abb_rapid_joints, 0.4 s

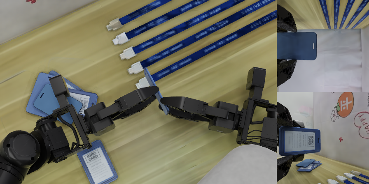R joints 29 -11 -10 -106 -83 53 29, 311 -76 145, 64 77 0, 0 0 -100, 68. L joints -40 36 -74 -74 114 41 -37, 339 -76 145, 0 -100 0, 0 0 100, 68. Camera 192 41 1020, 18 -9 -98, -44 -90 0
T_ROB_R: MoveAbsJ [28.9,-10.7,-10.0,-106.4,-82.7,53.3,28.5], vmax, fine, tool0;
T_ROB_R: g_MoveTo 68.1;
T_ROB_L: MoveAbsJ [-40.0,35.6,-73.9,-74.2,114.5,41.4,-37.2], vmax, fine, tool0;
T_ROB_L: g_MoveTo 68.1;

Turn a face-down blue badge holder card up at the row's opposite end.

T_ROB_R: MoveAbsJ [29.3,-13.5,-7.7,-106.4,-85.3,49.8,28.2], vmax, fine, tool0;
T_ROB_R: g_MoveTo 55.5;
T_ROB_L: MoveAbsJ [-40.1,35.8,-73.9,-74.3,114.4,41.5,-37.3], vmax, fine, tool0;
T_ROB_L: g_MoveTo 82.4;
